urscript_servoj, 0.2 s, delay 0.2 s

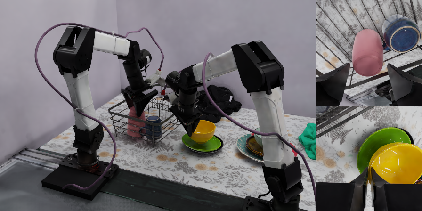R joints 58 112 84 -42 12 -1, 251 28 77, 37 18 -91, 80 -56 22, 5. L joints -11 83 65 -58 6 28, 263 251 127, 22 -16 -96, -64 -77 -2, 76. Camera -684 -224 579, 86 35 -38, 37 -93 0
servoj([1.0146, 1.9487, 1.4706, -0.7310, 0.2168, -0.0223]) # right
rq_move(242) # right
servoj([-0.1950, 1.4402, 1.1334, -1.0141, 0.1123, 0.4903]) # left
rq_move(41) # left

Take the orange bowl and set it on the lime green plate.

servoj([1.0057, 1.9445, 1.4370, -0.6912, 0.1893, -0.0225]) # right
rq_move(255) # right
servoj([-0.1983, 1.4336, 1.1139, -0.9765, 0.0999, 0.4901]) # left
